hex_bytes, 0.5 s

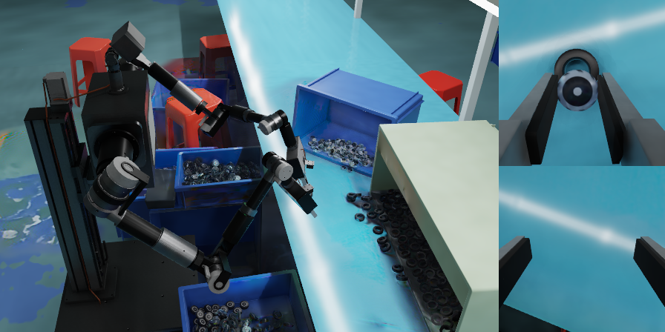R 198 1076 1317, 47 85 26, 48 0 -88, 57. L 208 1115 1514, 34 94 -3, -11 0 -99, 21. Camera 1172, 0 56 83, 100 0 0

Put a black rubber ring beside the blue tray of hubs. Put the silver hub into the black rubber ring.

8008008008008008005358237D99148087F67E8E40
